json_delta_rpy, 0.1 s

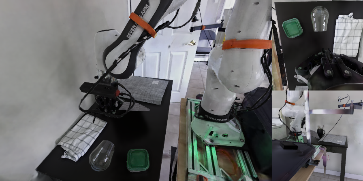R 431 146 154, 2 17 -99, 100 -2 1, 16. Camera 177 513 572, 27 -78 -56, -95 -31 -3

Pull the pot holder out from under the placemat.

{"arm": {"position": {"x": -0.4, "y": 5.3, "z": -17.2}, "grip": 0.00}}
